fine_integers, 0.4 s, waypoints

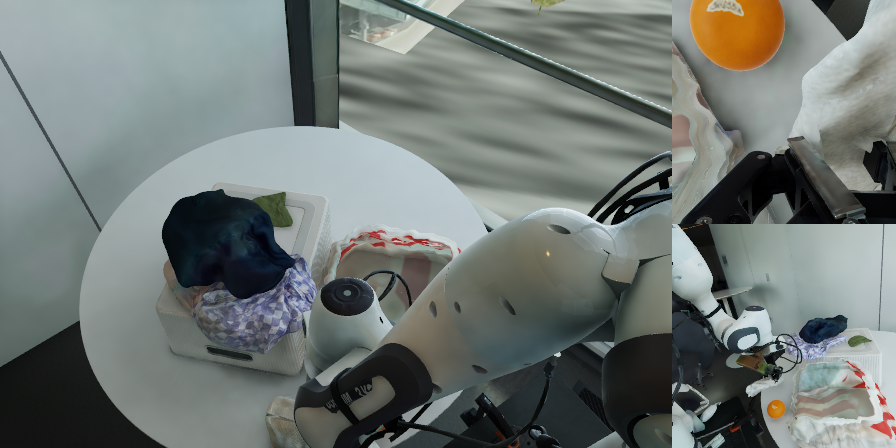R 345 194 96, 0 12 -99, -47 87 11, 45. Camera 60 336 969, 56 -33 -76, -51 -86 0
34541,19392,9568,-7595,30171,1846,4503

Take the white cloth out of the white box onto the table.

37307,21560,6432,-7509,30102,2526,622
